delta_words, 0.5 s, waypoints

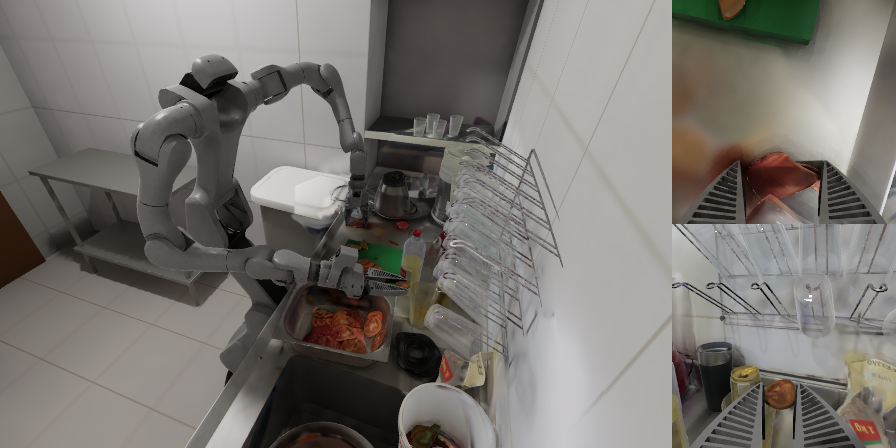R 187 668 665, 98 19 -3, -3 -1 -100, 30. L 95 862 1262, 1 100 0, -99 1 12, 78. Camera 878, 0 56 83, 100 0 0

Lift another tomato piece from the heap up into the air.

R tipaway 0 close 4 L left 2 up 2 away 2 tipaway 0 open 2
